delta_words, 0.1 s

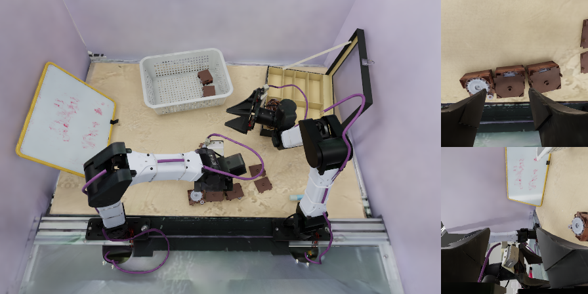R 66 794 533, -96 -1 28, -1 100 1, 78. L 18 904 321, 4 93 36, 100 -6 3, 70. Camera 975, 4 89 46, 100 -4 0

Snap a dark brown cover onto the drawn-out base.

R right 0 open 1 L down 19 away 1 tipnear 1 ccw 2 tipleft 2 open 1
